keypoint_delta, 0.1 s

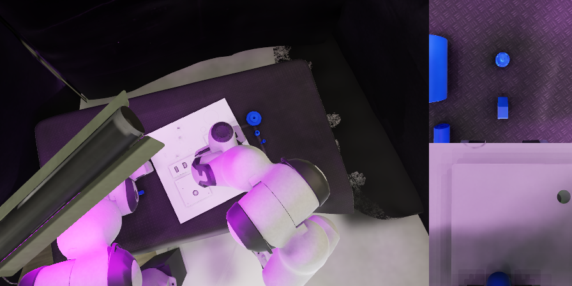R 24 1215 233, 0 100 0, 90 1 44, 18. L -315 1185 113, 0 100 0, 89 0 45, 23. Camera 1257, 0 98 21, 100 0 0

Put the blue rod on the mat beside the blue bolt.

R500500500504500502496500498 L494523511505500502497500498
